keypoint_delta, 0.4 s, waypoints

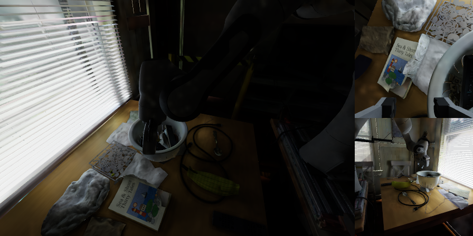R -87 393 325, -11 96 -26, -8 25 97, 40. Camera 607, 1 63 77, 100 -1 0

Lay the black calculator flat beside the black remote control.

R499516644484482475464492478
